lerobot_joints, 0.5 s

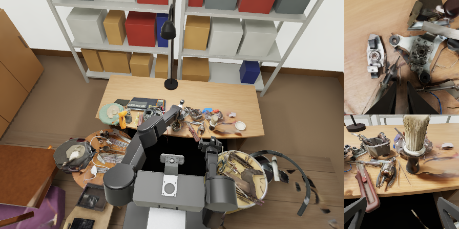R joints 5 4 -2 -105 -6 -1 32, 436 -230 78, 92 0 -39, -1 -100 -3, 99. L joints 62 7 -74 25 63 12 -52, 638 -7 33, 34 -10 -94, -34 -94 -2, 15. Camera -190 -6 1283, 56 3 -83, 9 -100 2
{"right_j1.pos": 5.4, "right_j2.pos": 4.4, "right_j3.pos": -1.5, "right_j4.pos": -104.6, "right_j5.pos": -5.9, "right_j6.pos": -0.6, "right_j7.pos": 32.0, "right_grip.pos": 99, "left_j1.pos": 62.4, "left_j2.pos": 6.8, "left_j3.pos": -73.6, "left_j4.pos": 24.6, "left_j5.pos": 63.2, "left_j6.pos": 11.8, "left_j7.pos": -52.3, "left_grip.pos": 15}

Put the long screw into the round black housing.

{"right_j1.pos": 5.4, "right_j2.pos": 4.4, "right_j3.pos": -1.5, "right_j4.pos": -104.6, "right_j5.pos": -5.9, "right_j6.pos": -0.6, "right_j7.pos": 32.0, "right_grip.pos": 99, "left_j1.pos": 62.1, "left_j2.pos": 6.5, "left_j3.pos": -73.0, "left_j4.pos": 24.7, "left_j5.pos": 63.5, "left_j6.pos": 11.4, "left_j7.pos": -52.3, "left_grip.pos": 15}
